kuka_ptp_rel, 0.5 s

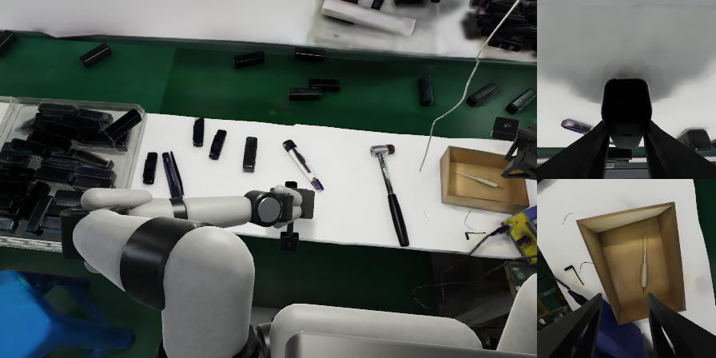R joints -45 72 -50 -90 10 18 -62, 449 -392 155, 8 19 -98, 95 -33 1, 44. L joints -36 48 -79 -113 -89 -6 -58, 373 82 26, 46 2 -89, -3 100 1, 31. Camera 5 99 878, 44 5 -90, 10 -99 0

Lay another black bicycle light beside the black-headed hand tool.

R: GRIP(45.3)
L: PTP_REL {A1 -0.17, A2 -0.19, A3 -0.05, A4 0.12, A5 0.19, A6 -0.17, A7 -0.24}
L: GRIP(48.9)
